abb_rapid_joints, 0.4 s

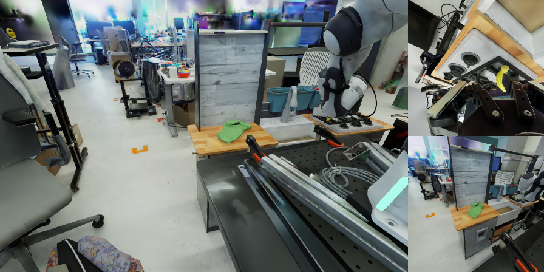R joints -13 85 -35 -69 -23 177 66, 644 -499 72, 25 -63 -74, 81 55 -19, 42. Camera -139 415 497, 85 -22 -49, -25 -97 0
MoveAbsJ [-13.1,84.9,-35.1,-68.7,-22.8,177.3,66.2], vmax, fine, tool0;
g_MoveTo 42.2;

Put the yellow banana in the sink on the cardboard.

MoveAbsJ [-8.1,87.3,-37.1,-70.5,-2.9,180.8,60.3], vmax, fine, tool0;
g_MoveTo 42.1;
